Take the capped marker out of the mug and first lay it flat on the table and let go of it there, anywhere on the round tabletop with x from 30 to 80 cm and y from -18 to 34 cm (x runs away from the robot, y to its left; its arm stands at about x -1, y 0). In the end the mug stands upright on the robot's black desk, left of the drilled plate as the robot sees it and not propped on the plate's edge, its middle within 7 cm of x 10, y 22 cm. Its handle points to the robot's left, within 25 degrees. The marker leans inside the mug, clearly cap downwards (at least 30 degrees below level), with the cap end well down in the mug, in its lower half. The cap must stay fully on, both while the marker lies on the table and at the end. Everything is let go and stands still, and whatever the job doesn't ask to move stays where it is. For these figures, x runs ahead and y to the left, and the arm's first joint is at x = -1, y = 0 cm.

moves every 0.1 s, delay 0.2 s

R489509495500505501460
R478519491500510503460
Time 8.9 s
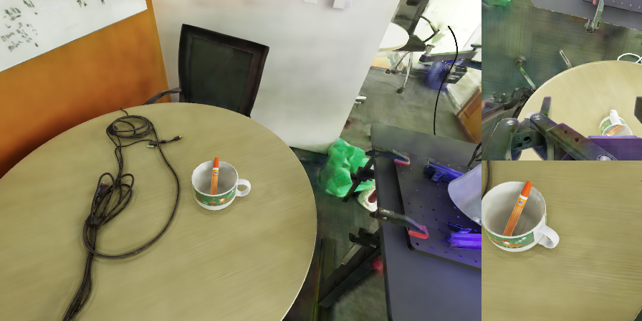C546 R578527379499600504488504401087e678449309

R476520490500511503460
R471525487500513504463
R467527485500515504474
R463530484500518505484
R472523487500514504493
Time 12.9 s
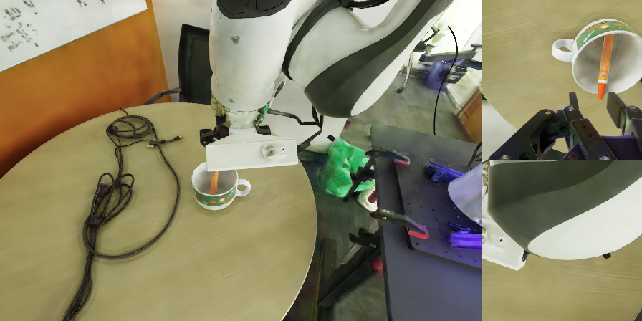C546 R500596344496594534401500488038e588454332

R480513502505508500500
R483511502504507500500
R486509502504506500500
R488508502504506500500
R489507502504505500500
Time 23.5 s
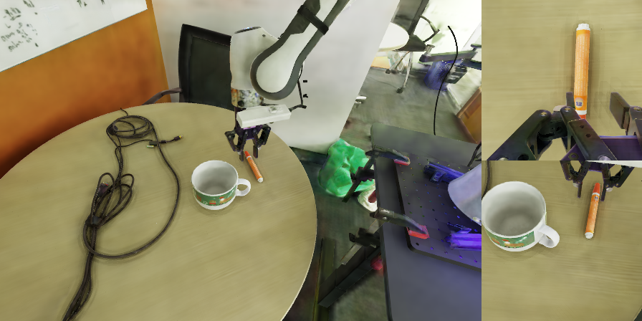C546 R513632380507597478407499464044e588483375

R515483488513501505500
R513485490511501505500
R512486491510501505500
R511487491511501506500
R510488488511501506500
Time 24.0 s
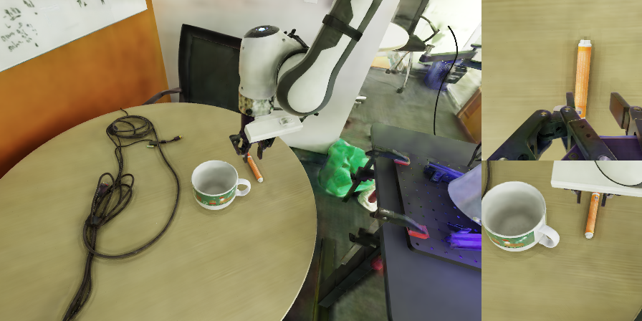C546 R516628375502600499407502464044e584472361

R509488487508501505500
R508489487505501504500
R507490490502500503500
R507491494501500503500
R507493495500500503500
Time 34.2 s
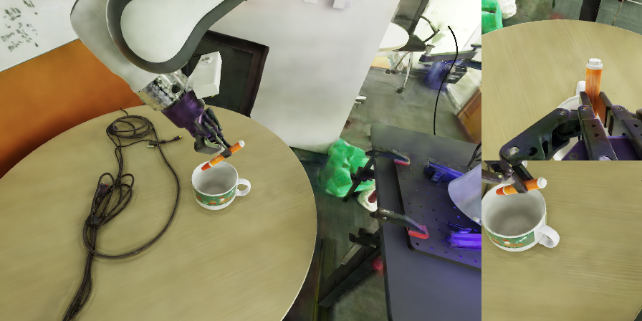C546 R499596348560580501502499400015e566491350

R498496498501498497490
R499495499501499497490
R500495498501499497490
R500496497
R500497496
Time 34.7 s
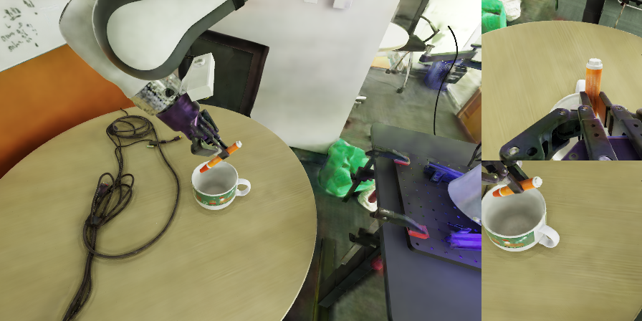C546 R497596348562578503505499400015e564494347

R500499497
hold
hold
hold
hold
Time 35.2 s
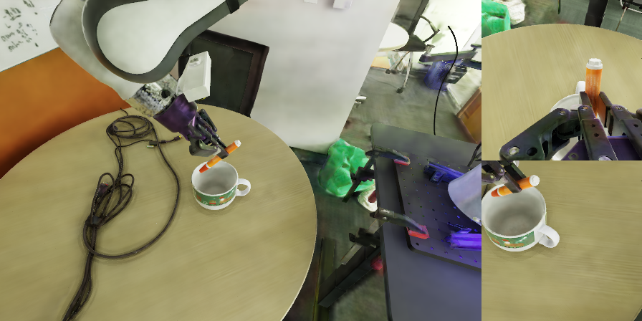C546 R497595347563577505507501400015e563495345

R501500498
R501500497
R501500498
hold
hold
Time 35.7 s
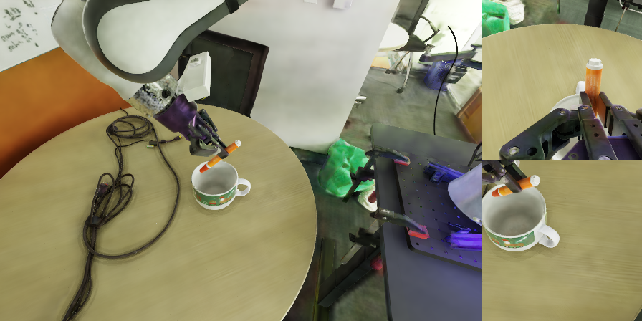C546 R497595347563577504506500400015e563496345

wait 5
R500515499
R500530499
R499540499
R498546500
R496544502
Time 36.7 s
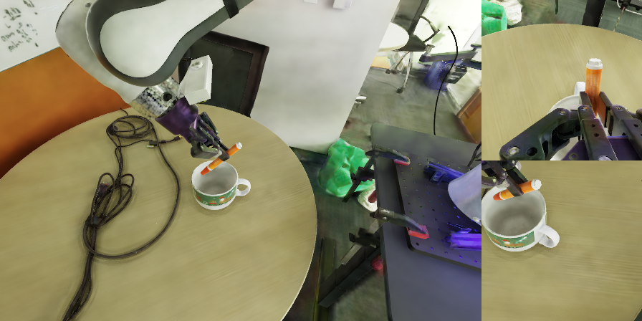C546 R498598347564577503505499400015e562497346

R493537503502499502490
R491530503503498502490
R490523503503498503490
R490519504503498503490
R490516505503498502490
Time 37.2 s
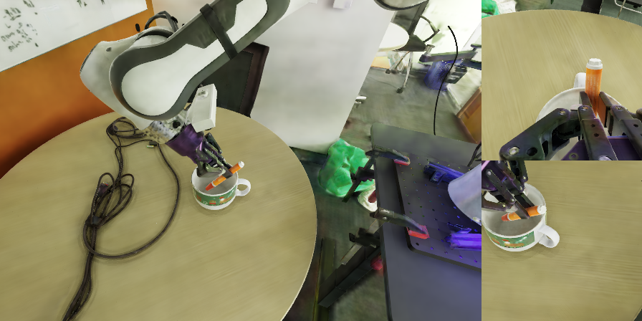C546 R500612346565576501504497400015e561504346

R491515505503498502490
R491515505503498502490
R492514505503498502490
R492514505503497502490
R492513505503497502490
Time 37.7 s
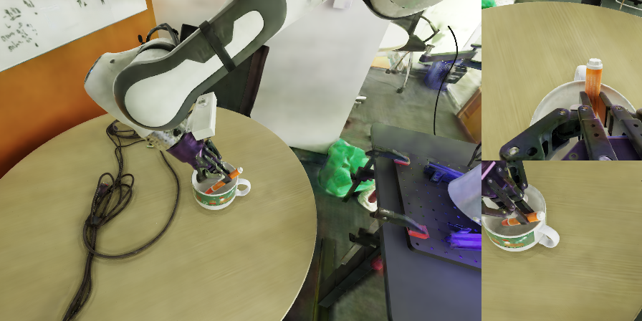C546 R499616346564577500504497400015e560507346

R492511505503497502490
R492508505503497502490
R492507506503497502490
R492506506503498502490
R492506506503498502490
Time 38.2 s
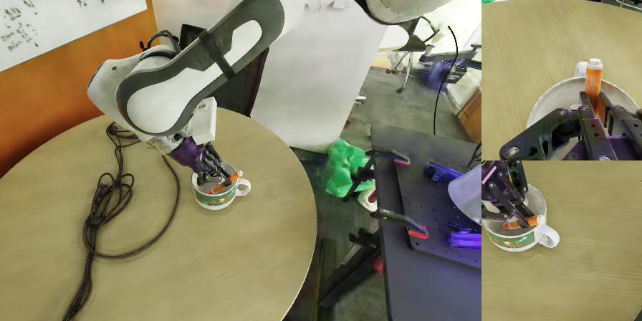C546 R499619345564576500504497400015e560509345

R492505505503498502490
R494505504503497502490
R495503503503498501490
R498502503
R499500502
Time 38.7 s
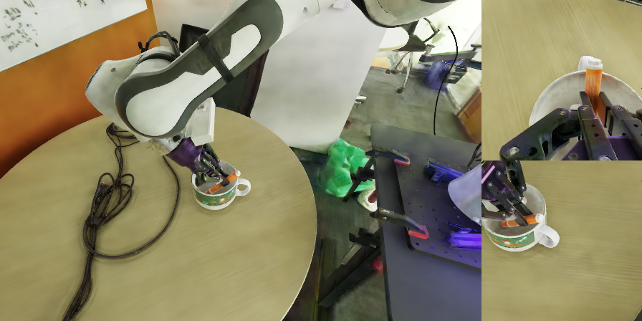C546 R498620346563577502505499400015e559510344

R500500502
hold
hold
hold
R502499499
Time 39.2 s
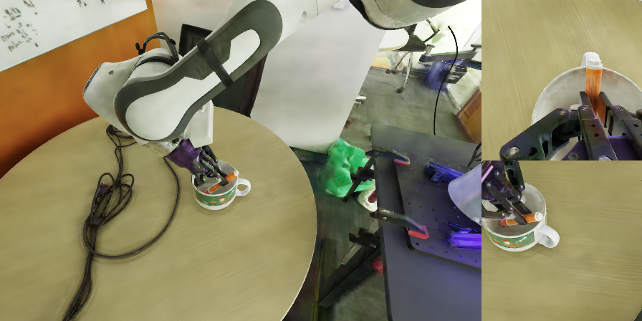C546 R497620347563578504506500400015e559511343

R502499499
R502499500
R502499499
R502499500
R502499499
R502499499
R502499500
R502499500
R502499499
R502499499
R502499499
R502499499
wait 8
R500499500500500500521
R500499500500500500521
R500499500500500500521
R500499500500500500512
hold
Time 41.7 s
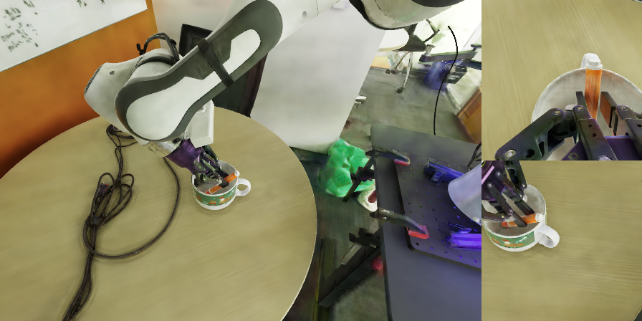C546 R497620347563577504506500400028e559511344

hold
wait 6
R489487499500500505500
R478475499499500510500
R474468495499497517500
R475466491499495522500
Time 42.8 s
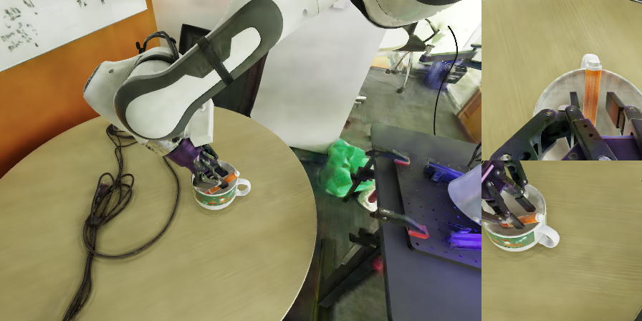C546 R496619347562578504506500400036e560508344

R490475487499491524500
R505485485500489524500
R517494485500487524500
R522498484500486523500
R520498490501489517500
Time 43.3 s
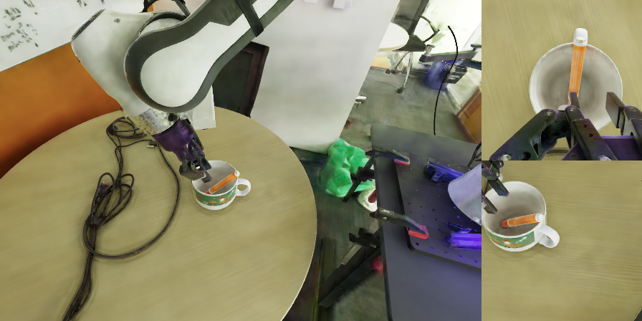C546 R487610342539592504514499401036e566490348

R517497491500490516500
R511495491500491516500
R506495491499491516500
R503494493500493513500
R501494494500494512500
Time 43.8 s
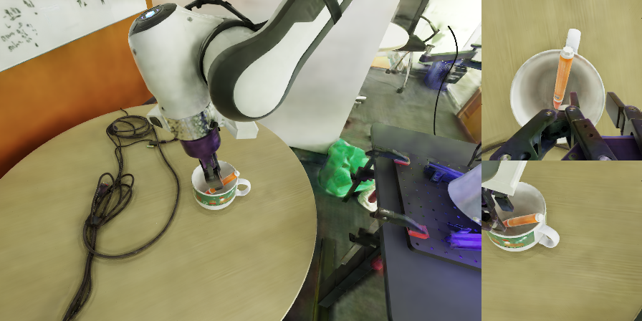C546 R493610337519598506526501403036e575475351

R498493493499494512500
R496494492499493513500
R496494492498493513500
R495494494499495511500
R494493497499497508500
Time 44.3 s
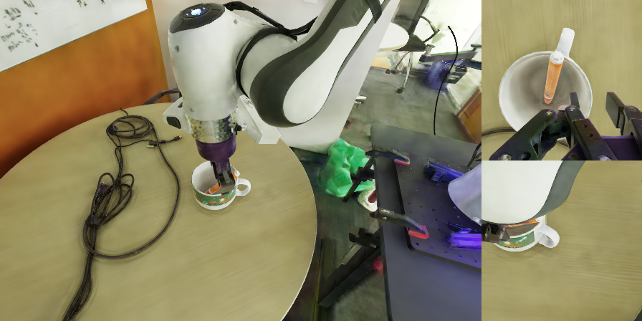C546 R496610334507600505533503406036e580469351

R492493499500498506500
R489493500501498505500
R488493500501498505500
R487494500501499505500
R490495500500499504500
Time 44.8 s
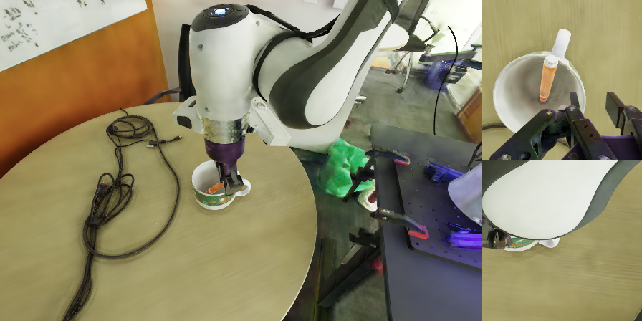C546 R498610333502600504535503406036e582467352

R493497500
R496499500
hold
hold
hold
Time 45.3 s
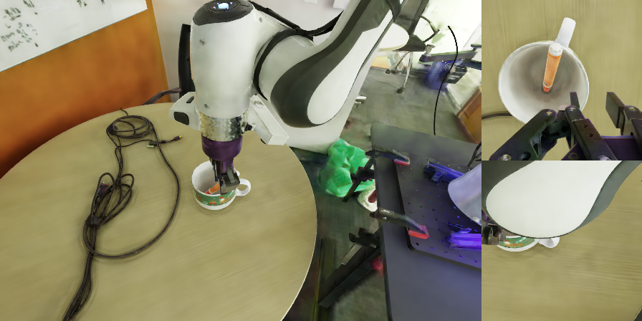C546 R495609333498600505536505407036e582466351

R499510500
R498519500500501499500
R498519500
R497525499
R495527499500501500500
R493526499
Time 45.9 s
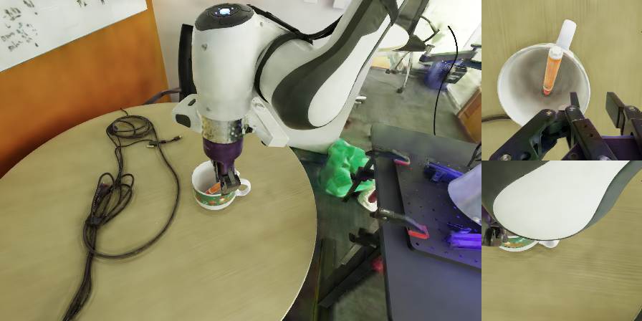C546 R496610334498600505535505407036e582467352

R492525498
R492523499
R492521499
R492520500
R492518500
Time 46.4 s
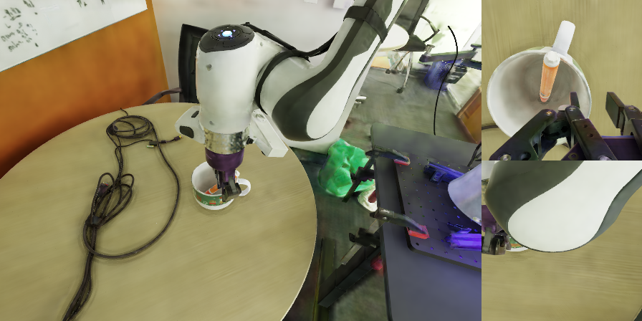C546 R496617334498600505535505406036e579471352

R493517499
R493517499
R493515499
R493513500
R493511500
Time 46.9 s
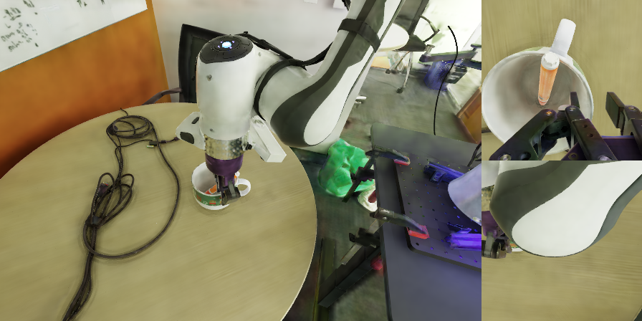C546 R496620334498600504535505406036e578473353

R494510500
R494509500
R494509500
R495508499
R496506499
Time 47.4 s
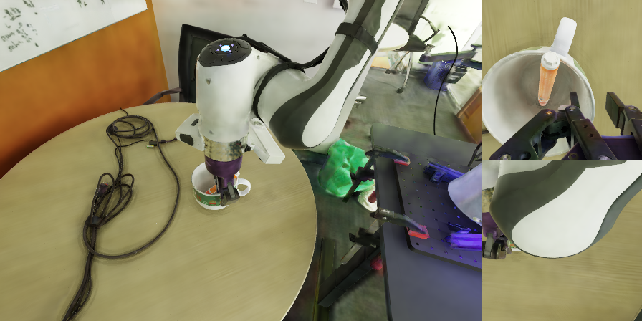C546 R496621334498600505535505406036e577474352

R498504500
hold
hold
hold
R501498500
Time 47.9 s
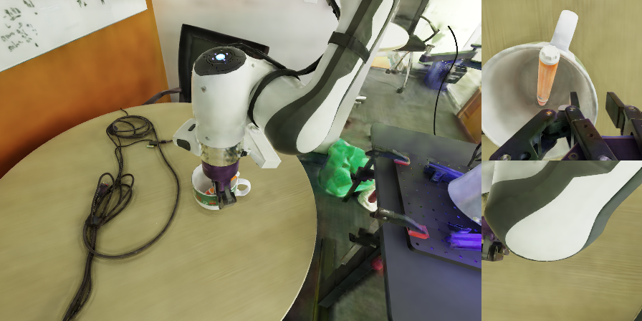C546 R494623333498600505535505406036e575476352

R501498500
R501498500
R501498500
R501498500
R501498500
R501498500
R501498500
R501498500
R501498500
R501498500
R501498500
R501499500
R502499500
R502500500
R502500500
R502500499500501500464
R502500499500501500464
R502500500500501500468
R501499500500501500477
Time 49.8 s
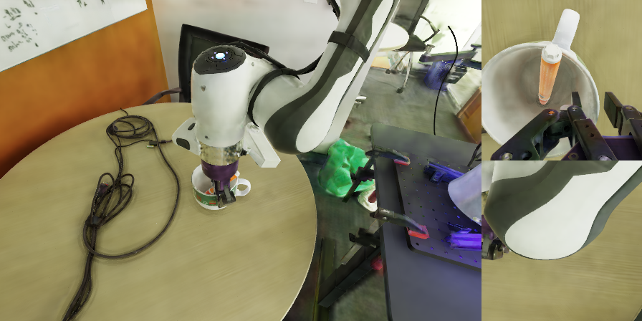C546 R494623334498600505535506406027e575476352

R501499500500501500488
R500499500500501500495
R500499500500500500495
R500499500500500500495
hold
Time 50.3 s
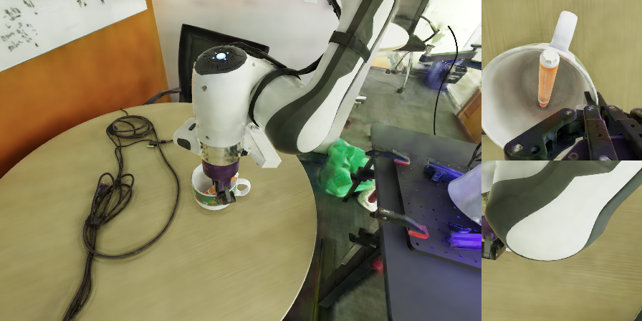C546 R494623334498600505534505406005e575475352

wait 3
R503486504500506500495
R506473509500511500495
R516469508500518500495
R525467505500522500495
R534473500500525499495
R539479494500526500495
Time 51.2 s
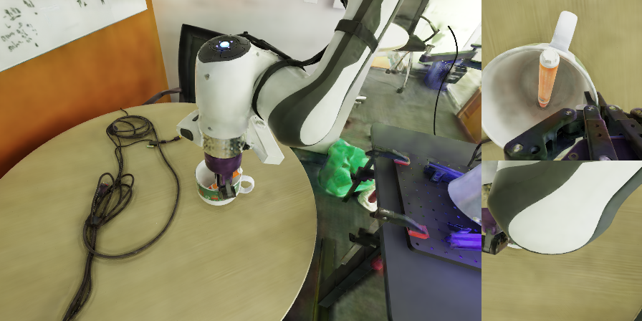C546 R496620335498600505526505404005e577473352

R541482492500527500495
R541484493501527500495
R540484495501527501495
R538484496502527501495
R535482492502527501495
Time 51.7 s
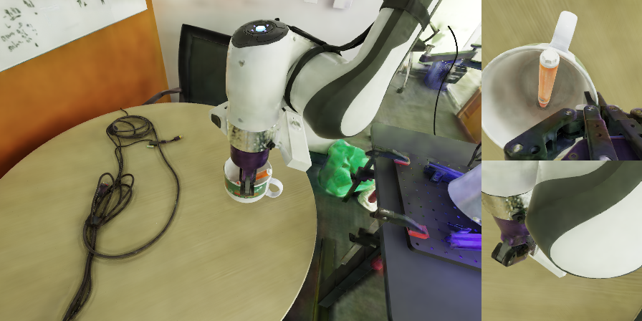C546 R510614333501600504494504400005e584463348

R533481488502527501495
R527478479502527501495
R522475474502527501495
R516473466502526502495
R511471461502525502495
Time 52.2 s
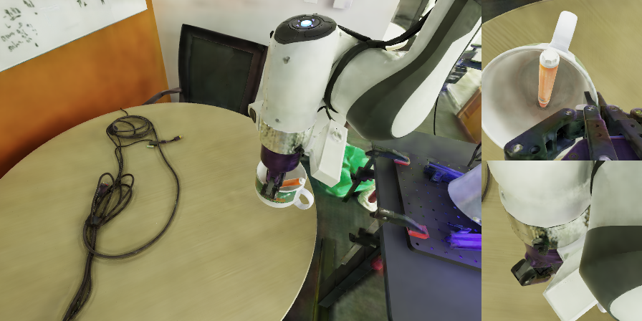C546 R526611328504600503458505410005e591454341

R505475468502518502495
R504475467501518501495
R504476466501520501495
R503479472501517500495
R504478467502517500495
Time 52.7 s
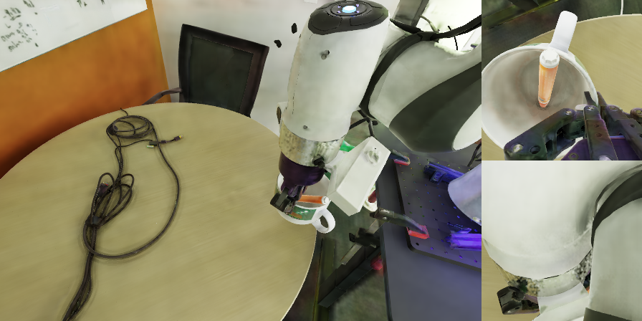C546 R531604315504600503434504425005e597448331

R505476464502519499495
R503478469502516499495
R508477466502517499495
R512477465502519499495
R512480470501517499495
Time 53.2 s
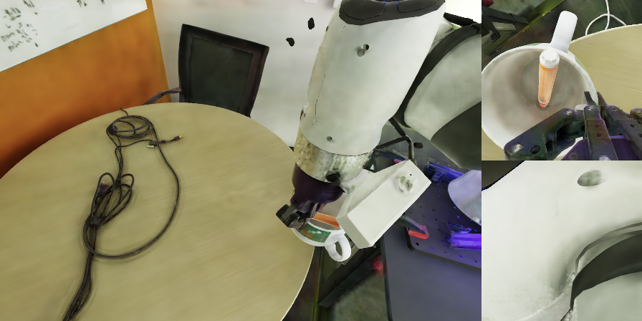C546 R534599303504600502419504442005e602445325

R519482471501516499495
R526483472501516499495
R530485473502516499495
R535486474502515500495
R539487476502515500495
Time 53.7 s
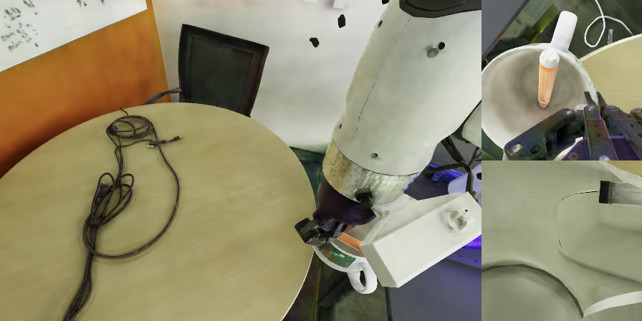C546 R541596293505600500408505461005e609442318

R541488478501514501495
R527489484501510502495
R526489484501509502495
R527490482500510503495
R529491478499510502495
